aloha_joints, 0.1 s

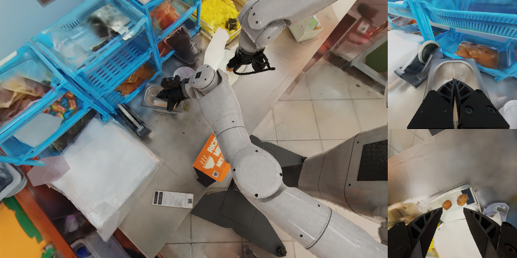R joints 51 -61 -73 -106 18 -17 54, 403 -286 173, 3 -22 -97, 53 83 -17, 43. L joints 18 -104 1 -36 -112 6 62, 656 -62 94, 74 18 -65, 23 -97 0, 2. Camera 392 191 770, 11 -26 -96, -91 -41 1
[0.317, -1.811, 0.009, -0.623, -1.951, 0.106, 1.090, 0.03, 0.899, -1.058, -1.280, -1.846, 0.307, -0.292, 0.950, 0.48]

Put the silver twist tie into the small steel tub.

[0.348, -1.846, 0.026, -0.546, -1.937, 0.096, 1.043, 0.00, 0.899, -1.058, -1.280, -1.846, 0.307, -0.292, 0.950, 0.49]
